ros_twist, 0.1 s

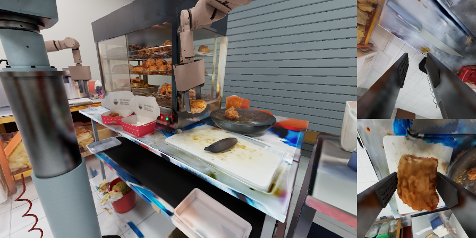R 460 -337 182, 19 -1 -98, 98 -6 19, 64. L 314 584 175, 1 0 -100, 57 -82 1, 32. Camera -74 -723 335, 71 63 -31, 67 -75 0

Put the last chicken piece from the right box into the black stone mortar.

right_twist: {linear: {x: 0.225, y: -0.182, z: -0.025}, angular: {x: -0.38, y: -0.20, z: 1.05}}
right_gripper: {position: 0.058}
left_twist: {linear: {x: 0.000, y: 0.000, z: 0.000}, angular: {x: 0.00, y: 0.00, z: 0.00}}
left_gripper: {position: 0.031}
